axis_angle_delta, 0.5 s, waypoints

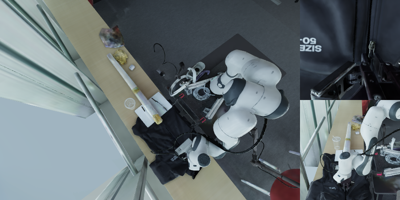R 530 274 40, 0 0 -100, -100 -8 0, 17. Camera 700 -8 1102, -16 -23 -96, -82 57 0

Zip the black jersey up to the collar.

position: -0.3 8.4 0.6; rotation: -0.15 0.19 -0.97 1.3; gripper: 0.0
